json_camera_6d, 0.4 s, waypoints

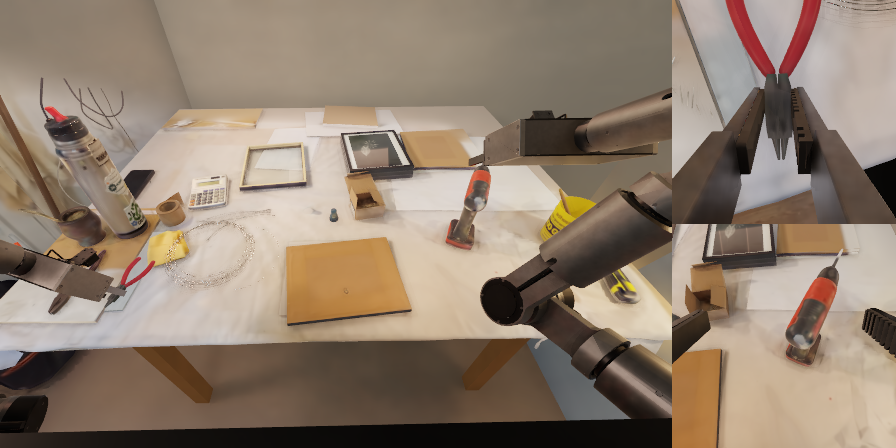R 289 -109 506, -1 -5 100, 100 -2 1, 92. L -450 136 593, 11 44 89, 95 21 -23, 15. Base. Head 0 45. Camera 573, -1 -72 -69
{"right": {"position": [0.289, -0.109, 0.506], "rotation": [-0.016, -0.998, -0.054, 1.000, -0.016, 0.008], "gripper": 0.092}, "left": {"position": [-0.450, 0.136, 0.593], "rotation": [0.288, -0.874, 0.390, 0.951, 0.213, -0.226], "gripper": 0.015}, "base": [0.000, 0.000, 0.000], "head": [0.000, 0.786]}

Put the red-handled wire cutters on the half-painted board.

{"right": {"position": [0.289, -0.110, 0.505], "rotation": [-0.012, -0.998, -0.063, 1.000, -0.013, 0.008], "gripper": 0.092}, "left": {"position": [-0.588, 0.137, 0.618], "rotation": [0.114, -0.875, 0.470, 0.993, 0.081, -0.091], "gripper": 0.000}, "base": [0.000, 0.000, 0.000], "head": [0.000, 0.784]}
